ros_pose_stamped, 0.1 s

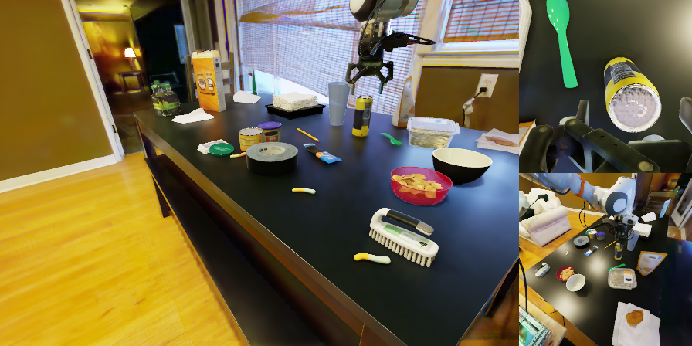R 658 -346 154, -2 2 -100, 74 68 0, 88. Camera 169 512 327, 71 -53 -45, -62 -78 -6
pose: {position: {x: 0.6583, y: -0.3462, z: 0.1540}, orientation: {x: -0.401, y: -0.916, z: -0.004, w: 0.011}}
gripper: {position: 0.0880}

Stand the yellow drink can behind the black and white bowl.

pose: {position: {x: 0.6642, y: -0.3474, z: 0.1224}, orientation: {x: -0.403, y: -0.915, z: -0.002, w: 0.001}}
gripper: {position: 0.0877}
